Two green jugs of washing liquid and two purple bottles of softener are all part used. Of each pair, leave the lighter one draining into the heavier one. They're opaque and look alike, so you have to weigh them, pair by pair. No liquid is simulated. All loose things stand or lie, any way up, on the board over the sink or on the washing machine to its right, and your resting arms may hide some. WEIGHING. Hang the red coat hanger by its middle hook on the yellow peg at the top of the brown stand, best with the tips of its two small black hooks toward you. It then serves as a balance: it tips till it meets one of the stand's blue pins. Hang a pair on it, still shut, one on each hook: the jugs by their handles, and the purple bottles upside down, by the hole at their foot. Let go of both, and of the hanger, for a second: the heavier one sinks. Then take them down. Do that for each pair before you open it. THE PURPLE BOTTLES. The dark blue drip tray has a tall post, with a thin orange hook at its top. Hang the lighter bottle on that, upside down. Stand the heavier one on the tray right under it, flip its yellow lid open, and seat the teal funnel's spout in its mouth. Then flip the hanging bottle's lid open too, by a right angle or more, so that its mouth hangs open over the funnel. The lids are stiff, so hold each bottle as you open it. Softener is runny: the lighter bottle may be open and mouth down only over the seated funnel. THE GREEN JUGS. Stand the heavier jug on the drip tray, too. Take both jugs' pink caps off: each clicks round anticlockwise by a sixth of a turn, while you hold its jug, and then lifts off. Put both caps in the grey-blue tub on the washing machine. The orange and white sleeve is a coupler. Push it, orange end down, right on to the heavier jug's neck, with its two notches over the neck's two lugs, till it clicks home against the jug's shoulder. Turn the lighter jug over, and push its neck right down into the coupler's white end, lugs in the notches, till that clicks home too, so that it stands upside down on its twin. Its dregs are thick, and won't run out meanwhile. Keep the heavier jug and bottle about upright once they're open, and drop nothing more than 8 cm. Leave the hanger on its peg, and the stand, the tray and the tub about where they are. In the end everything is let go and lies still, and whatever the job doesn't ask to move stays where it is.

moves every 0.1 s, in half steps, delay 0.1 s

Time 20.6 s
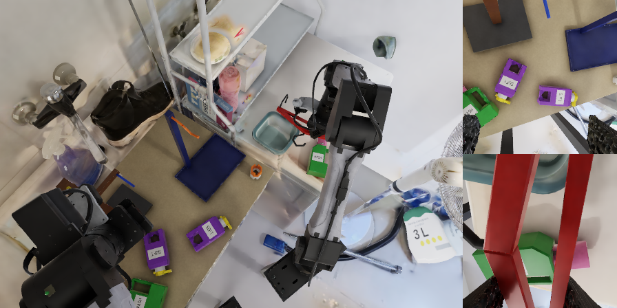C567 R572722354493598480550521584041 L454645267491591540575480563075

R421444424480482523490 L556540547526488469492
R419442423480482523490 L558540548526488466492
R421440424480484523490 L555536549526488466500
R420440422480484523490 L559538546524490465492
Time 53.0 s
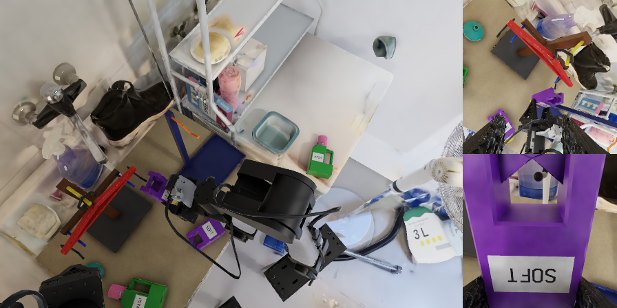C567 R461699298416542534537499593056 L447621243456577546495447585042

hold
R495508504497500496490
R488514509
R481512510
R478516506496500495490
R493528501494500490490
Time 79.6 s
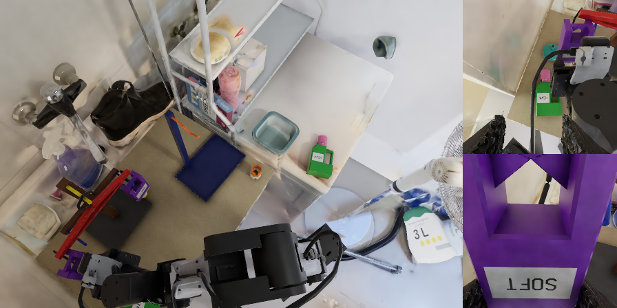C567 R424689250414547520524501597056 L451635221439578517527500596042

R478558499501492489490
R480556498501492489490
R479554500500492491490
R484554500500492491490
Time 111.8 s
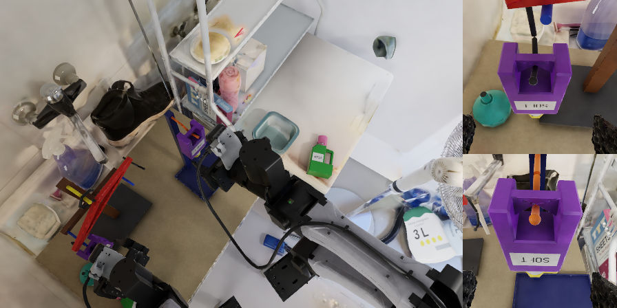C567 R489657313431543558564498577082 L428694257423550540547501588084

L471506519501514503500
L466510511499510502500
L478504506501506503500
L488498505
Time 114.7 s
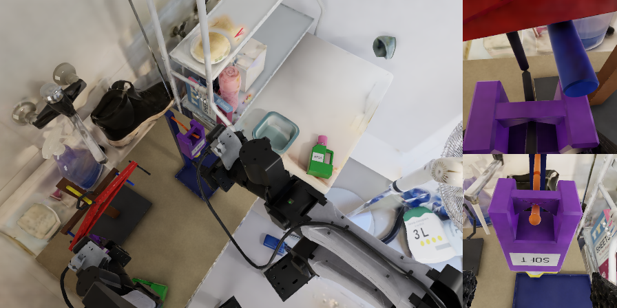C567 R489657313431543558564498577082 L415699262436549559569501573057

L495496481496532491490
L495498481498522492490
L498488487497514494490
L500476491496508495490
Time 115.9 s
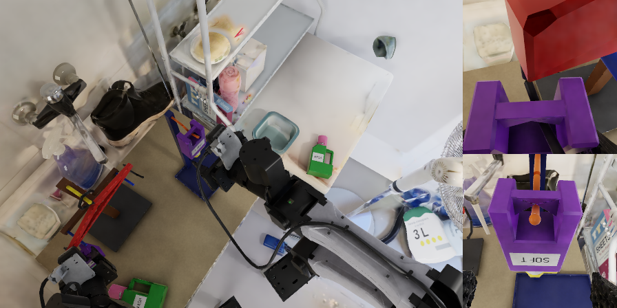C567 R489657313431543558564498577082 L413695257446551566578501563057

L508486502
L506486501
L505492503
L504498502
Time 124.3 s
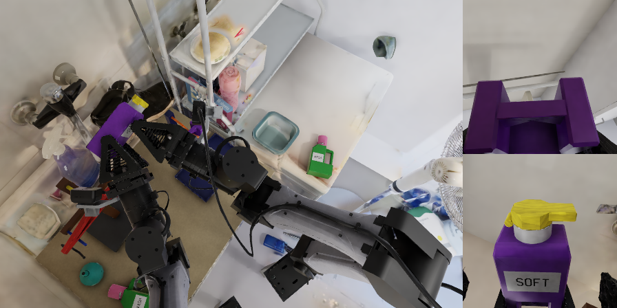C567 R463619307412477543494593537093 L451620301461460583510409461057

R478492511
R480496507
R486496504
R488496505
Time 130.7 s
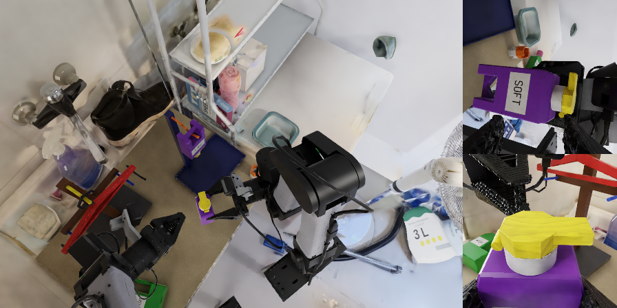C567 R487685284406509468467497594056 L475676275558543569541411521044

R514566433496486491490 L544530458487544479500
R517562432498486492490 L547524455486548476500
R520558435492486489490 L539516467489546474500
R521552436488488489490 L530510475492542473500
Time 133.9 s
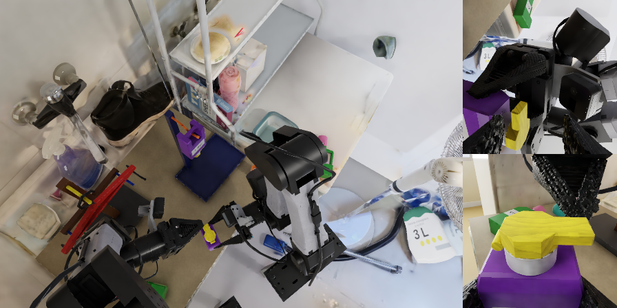C567 R490700269412515456455495589056 L485684274583537543535407513044

hold
L505502503504502502500
L511502504504502505500
L506504510504500505500
L496508516506496506500
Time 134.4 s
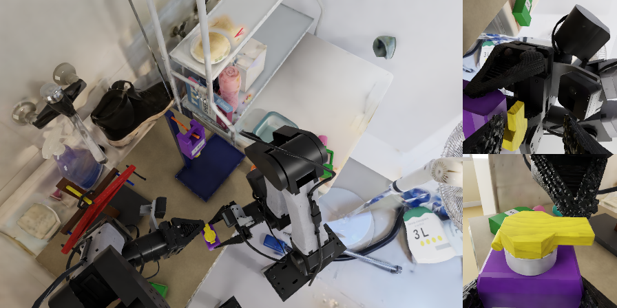C567 R490700269412515456455495589056 L487683273583537541535407513044

L495514525506494506500
L505518528507494504500
L522518521507498504500
L530514516508502502500
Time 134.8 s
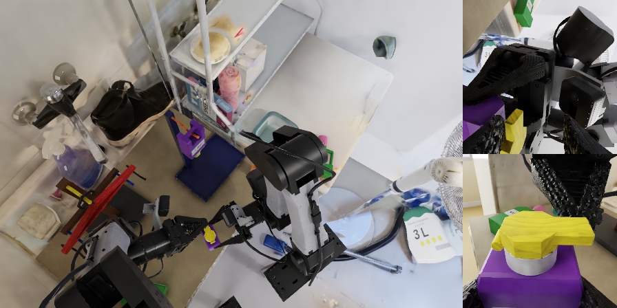C567 R490700269412515456455495589056 L489685275583538541535408515044

L519508511504500500500
L511502504499500497500
L508486498499498497500
L508470493503500499500
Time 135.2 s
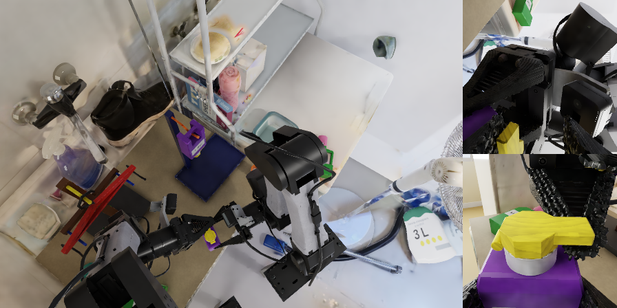C567 R490700269412515455454496589056 L491685276583538541536408513044

L512464482504500500500
R498504504 L515462472504500500500
R500504504 L521476461
R500504504 L525488450502500496500
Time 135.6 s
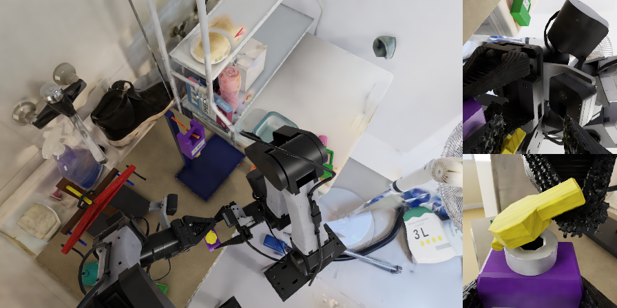C567 R490699269412514455454495589056 L492680274581540542541409508044

R500504504 L531504444498500495500
R497504505 L531514439494502494500
R497500505 L533524436489502491500
R498496504 L529528439488502493500
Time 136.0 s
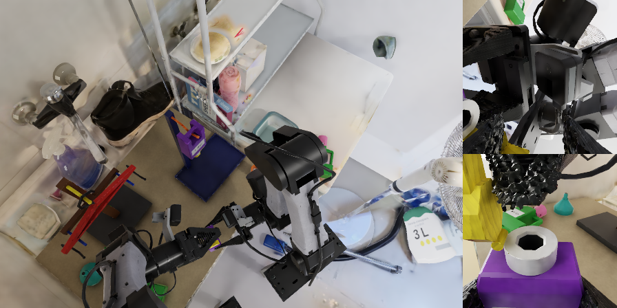C567 R490700269412516456455496589056 L496680267582537544538408507044

R499496502 L523520454488502493500
R499496502 L516510468489502494500
R499496502 L502490488495504502500
R500496500 L496474495499506506500
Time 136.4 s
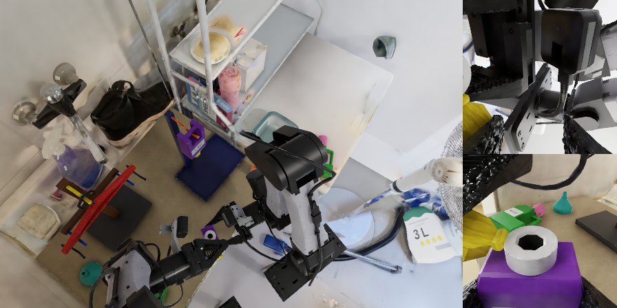C567 R490700269412516456455496589056 L499681262583536543534407512044

L482474495501506507500
R502498496 L471478495502504505500
R502498496 L468488492
R502498496 L472494489
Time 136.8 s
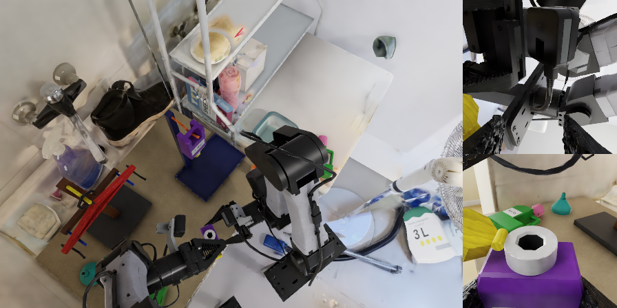C567 R490700270412516456455495589056 L497677262582537543536407511044

R502498496 L476498489497502501500
R502498496 L478498490
R503498495 L477498492
R503500495 L475498491
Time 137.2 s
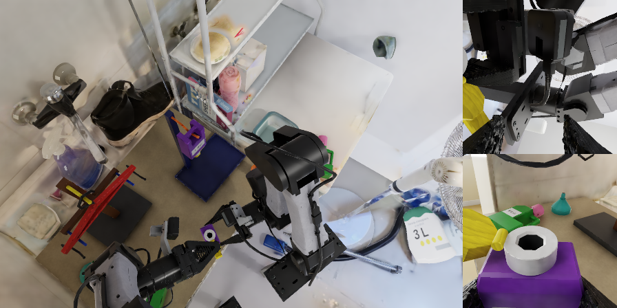C567 R490700270412516456455495589056 L495676260582537543536407511044

R503500495 L479500493
R503500495 L485502494
R503500495 L491504495
R502500496 L490506497
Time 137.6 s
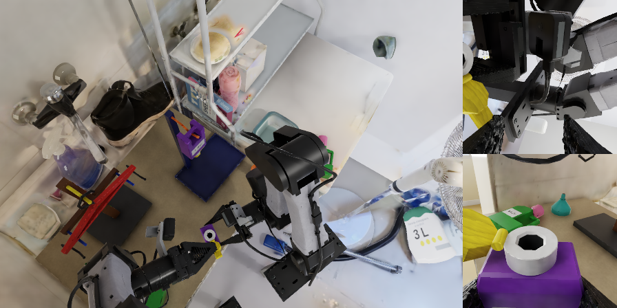C567 R490700270412516456455494589056 L493675260582537543536407511044

L490506497
L489506499
L492504498
L496502500
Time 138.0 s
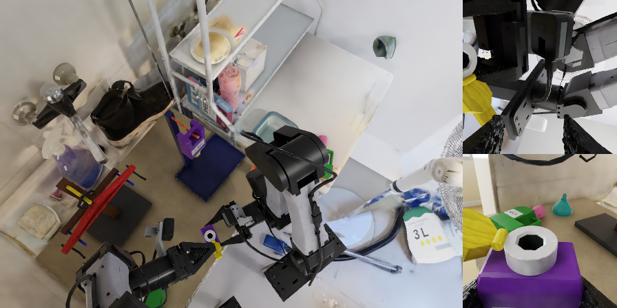C567 R490700269412515456454495589056 L492675260583537542536407511044

hold
hold
hold
hold
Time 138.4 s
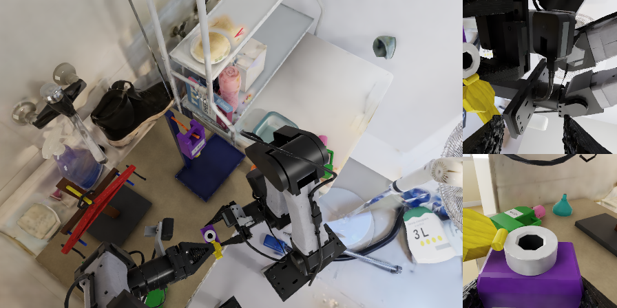C567 R490700269412515456454495589056 L492676260583538542537408511044

hold
R497498530496508500490
R494494561491516500490
R491492582490522501490
R491492591490522501490
R495494588490522501490
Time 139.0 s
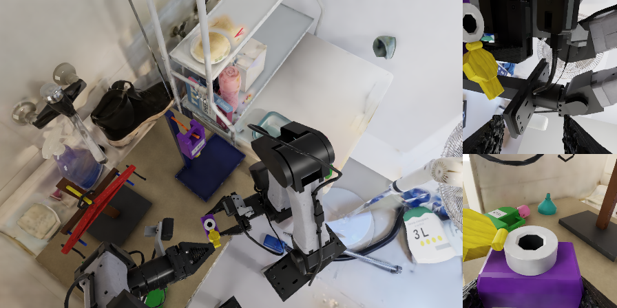C567 R490699278408514463462497592056 L492676260583538541537408511044

R495496588492520502490
R498500590493520501490
R502500592494520499490
R502500595496520500490
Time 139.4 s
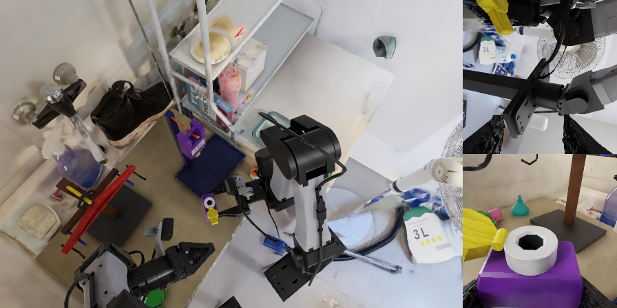C567 R489697293404511474473498596056 L492676260583538541537408511044

R501506594493520496490
R495510591492520493490
R493516592492520493490
R482534582491518491490
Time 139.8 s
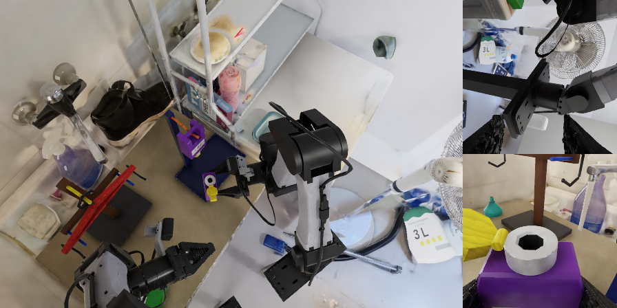C567 R489695307402510481481497598056 L492676260583538541537408511044

R475546571494516490490
R473544558499514490490
R470540550502512492490
R469534540504510493490
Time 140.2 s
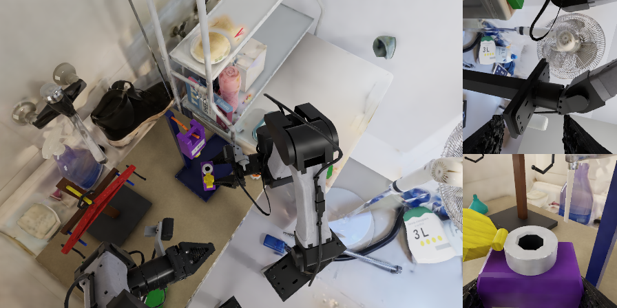C567 R487700314402512484484502599056 L492676260583538541537408511044

R470534538506510494490
R473530536506510494490
R480524532505510496490
R485526528505510496490
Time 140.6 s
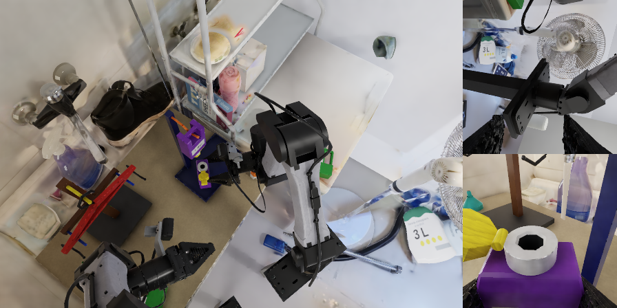C567 R483703316402513483483502599056 L492676260583538541537408511044

R488530525505510496490
R487534523505510496490
R486534525505510496490
R487528523505510496490
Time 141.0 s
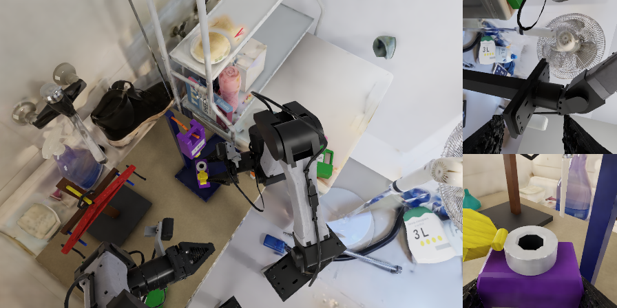C567 R482705317402513483483503599056 L492676260583538541536408511044

R489522524506510497490
R492518523506510497490
R492518523506510497490
R493518521506510497490
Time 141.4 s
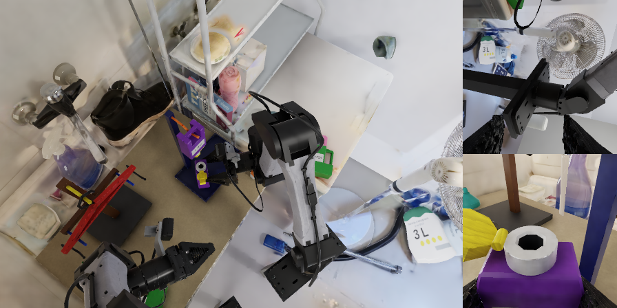C567 R482706317402513483483503599056 L492676260583538541536408511044

R493518521506510497490
R493514517505508496490
R495506513504506497490
R495500509
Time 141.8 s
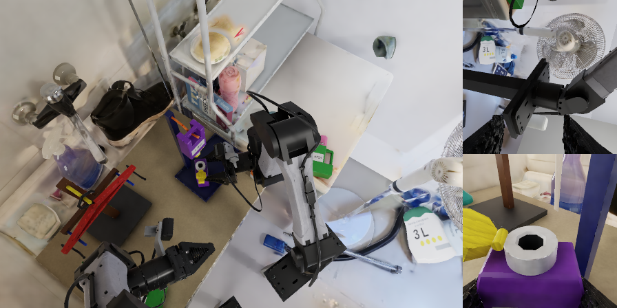C567 R481708319402515486486502599056 L492676260583538541536408511044

R498500504
hold
hold
hold
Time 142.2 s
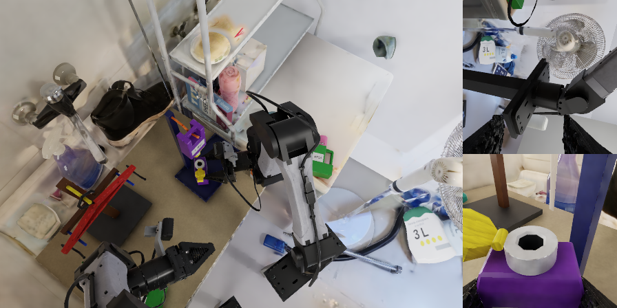C567 R481708320402515488488501599056 L492676260583538541536408511044

hold
R501500498500498500538 L479482493498492515500
R501500498500500500538 L458462486496484528500
R502504488500494500532 L441444479495478543500
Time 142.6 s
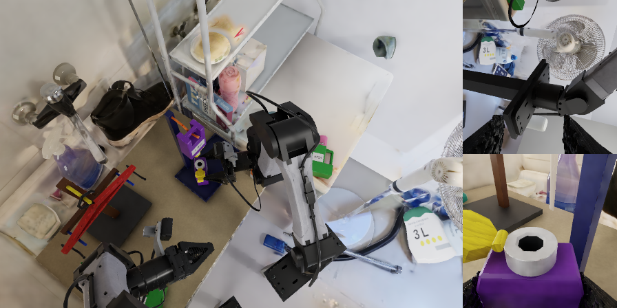C567 R481708320402515488488501599092 L489674260579541545540409513044

R506506476499490502500 L442438473490478547500
R533506486498494499500 L452444467486480542500
R563506498496500495500 L455450466483480539500
R564502503494502494500 L468466471485484528500
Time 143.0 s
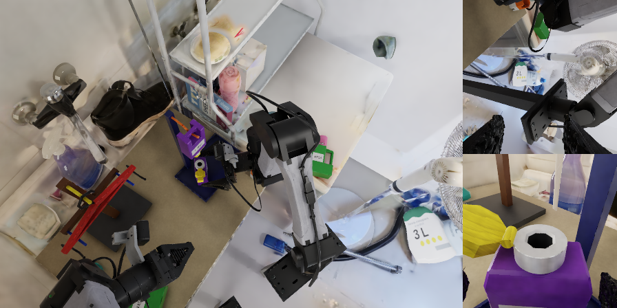C567 R483710319402516486486500599093 L478663258560558555559422519044

R565476490499506490500 L463462473486482533500
R556460465498506487500 L456458471488480539500
R541464426495504481500 L451452473492478544500
R530478405488506475500 L454454475493480542500
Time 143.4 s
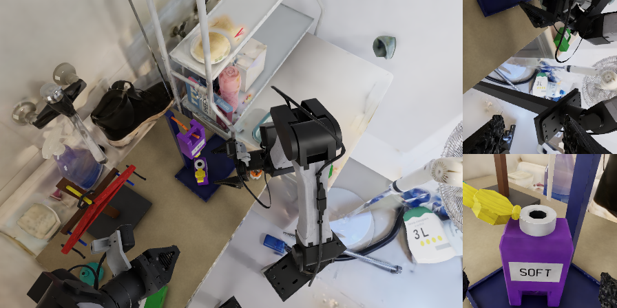C567 R491706319402520491490497599093 L473657256546568557568431527044

R521494395487506470500 L461462476491482536500
R514502425488504475500 L469476481492488527500
R499506431491502475496 L467474482493486528500
R491512429489500471500 L463468480495484534500
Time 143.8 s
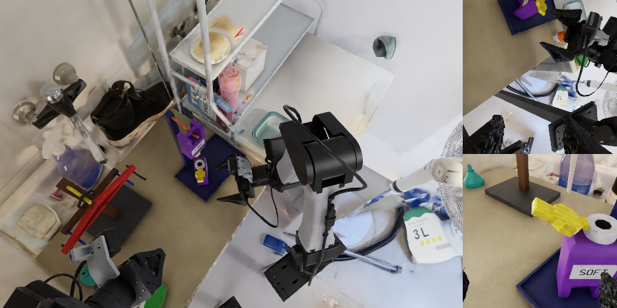C567 R493703306405531492491500600092 L467650253530575559574443534044

R485514407484498466500 L457458479497482539500
R491508442491500475500 L466466483498486533500
R486512451491502475500 L466468483496486532500
R478516449490500472500 L462468481495484534500
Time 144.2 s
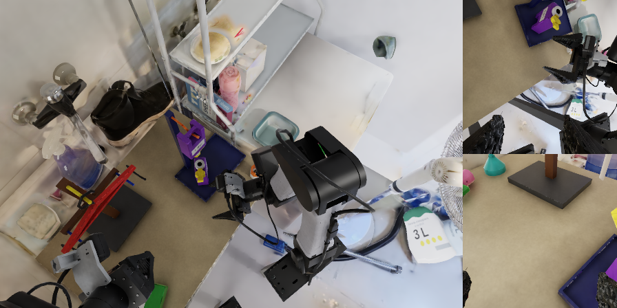C567 R490704294410542485487506599090 L463645251518578560578452540044

R465516431490494469500 L453458478494482540500
R478508453495498477500 L460464482496486537500
R475512463495504477495 L461466483497486535500
R466514463496504475495 L459466484497486535500
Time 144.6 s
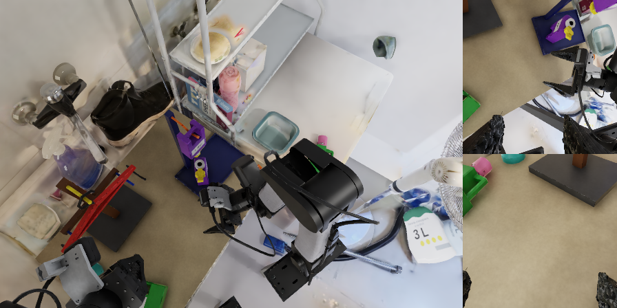C567 R484707284417552478481511598088 L459640249505580560580461546044

R448514449497500473500 L454458484499484538500
R458506472500504479500 L458462486500486537500
R448498490504508484500 L459464487499488536500
R443496491506510485500 L459464487499488536500
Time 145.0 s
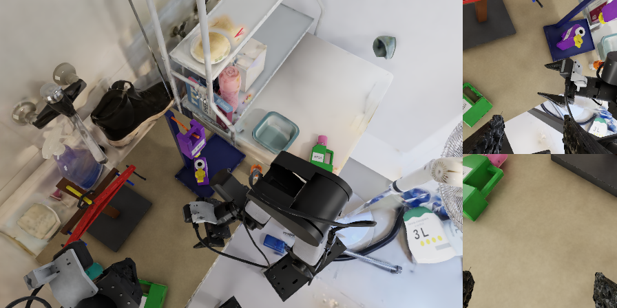C567 R476709275425560473477515596085 L457636247496581559580467550044

R428498477506506485500 L454458488499486538500
R446502482506508485500 L456462489500488537500
R449510488505516482500 L454460488500488537500
R449520488507520479500 L451460489499488538500
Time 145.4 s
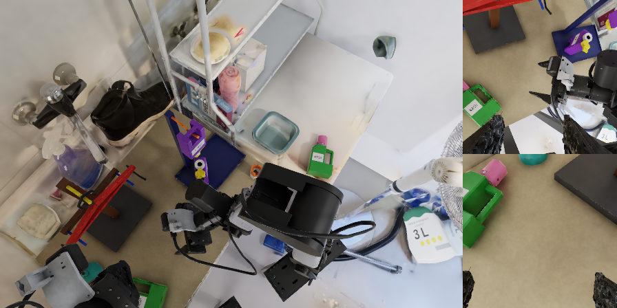C567 R464707269426563475475510596085 L455633246490581558580472553044

R435520480508522477500 L449456488500486541500
R454516493508520482500 L453460490501488539500
R455514494509526484500 L453458490502488538500
R458516488511530483500 L453456490502490538500
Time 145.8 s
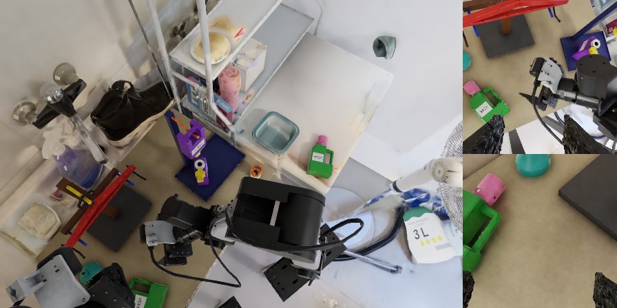C567 R453707264429567479479508598085 L453631245483580557579477556044

R443514475513532484500 L450454491501490539500
R459508487511526488500 L455460494500490537500
R463506493509530491500 L456462492500490537500
R462510490509532491500 L456460492500490537500
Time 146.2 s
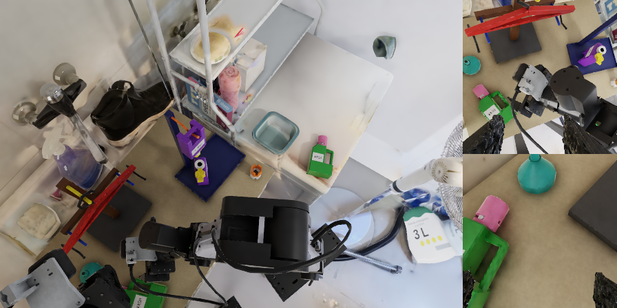C567 R444707257429570487487504599085 L452629244478580556579481558044

R448510474509532491500 L456456492500490537500
R461506479508526493500 L458456493501492535500
R460508489507528495500 L458458493501492535500
R455516495507532495500 L458458493501490535500
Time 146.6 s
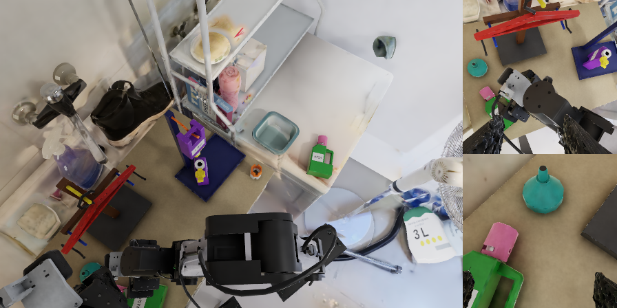C567 R436707248429570494494503600085 L451627243474579555579484560044

R439520487508534498500 L456458492500490537500
R453514486508526498500 L458458493501490535500
R453520499508530498500 L458458493501492535500
R453526515506532497500 L461456492501492535500
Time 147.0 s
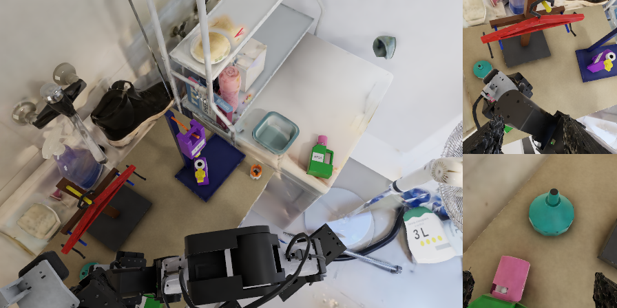C567 R426709242428569501503502600085 L449626243472579555578486561044

R448532519506532497500 L461456492501492535500
R460532514507528495500 L461458492501492535500
R473524515507524495500 L461460492501492535500
R481522522507518495500 L461460492501492535500
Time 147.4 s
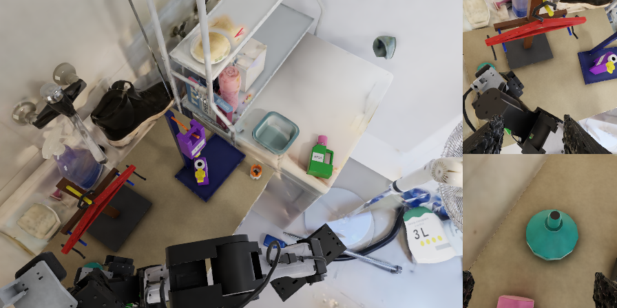C567 R418713242428569508512502599085 L449625243470578554578487562044

R489522528506514494500 L463460493502492533500
R491524529506510494500 L463460493502492533500
R493524530506510494500 L463460493502492533500
R492520527506508494500 L463458493502492533500
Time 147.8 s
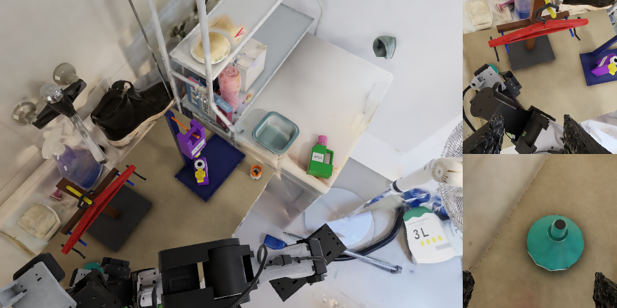C567 R415716241429569509515502599085 L448624242468578554577488562044

R493518530506508494500 L464458494502492533500
R491518534505508496500 L464458494502492533500
R493518533504508493500 L464460494500492532500
R497516530504506493500 L464460494500494532500
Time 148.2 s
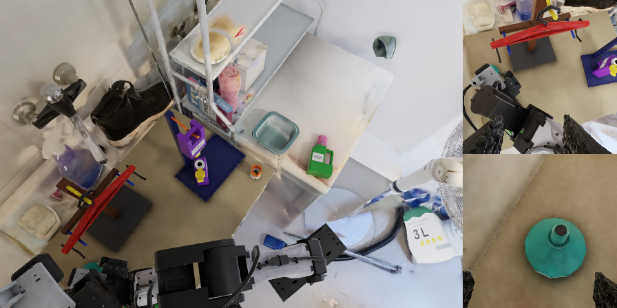C567 R413718243429570510516501599085 L448624242467578554577489563044

R500510525505506496500 L466460495500494532500
R502508522505504496500 L466462495501494530500
R503508520505504496500 L470466497502494529500
R503508520505504496500 L473472499504496523500
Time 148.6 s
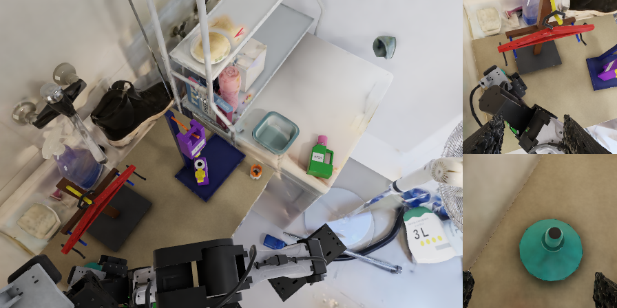C567 R413718243429570511516501599085 L447622241461575553577495564044

R504508518505504496500 L475480500502498517500
R503506515504504497500 L480488503501498510500
R501504510 L487494502
R501502507 L492498502
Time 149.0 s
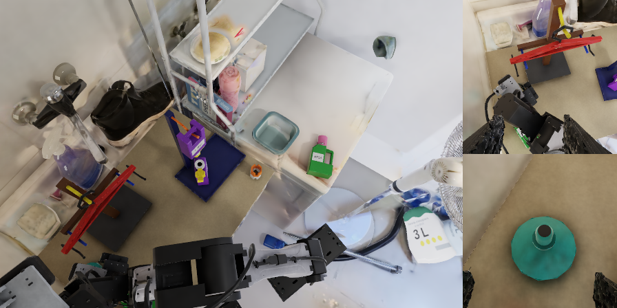C567 R413719245431571512517501598085 L444619241455572553576500565044

R500500504
hold
L502504501
hold
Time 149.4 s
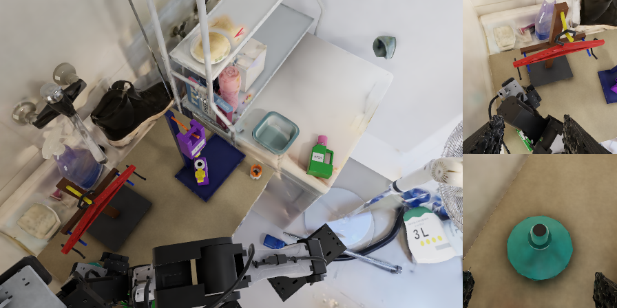C567 R413719246431571513518500598085 L444619241454571553576500565044

hold
L504502502
L504502502
hold
R486512504501498498500
R475524509
R464536512
